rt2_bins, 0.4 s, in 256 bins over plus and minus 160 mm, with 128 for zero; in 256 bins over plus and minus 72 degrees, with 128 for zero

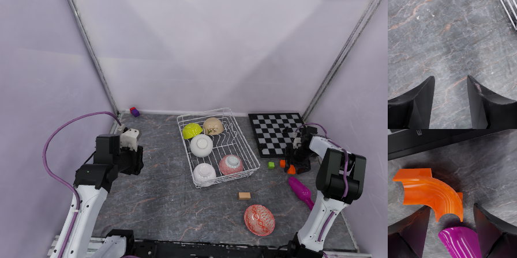R 385 -410 15, 18 -3 -98, -16 -99 0, 57. L 258 285 234, 71 -16 -68, -21 -98 1, 41. Camera -120 47 885, 65 3 -76, 5 -100 0

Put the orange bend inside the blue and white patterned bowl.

0 127 128 127 128 128 128 78 128 128 128 128 128 128 132
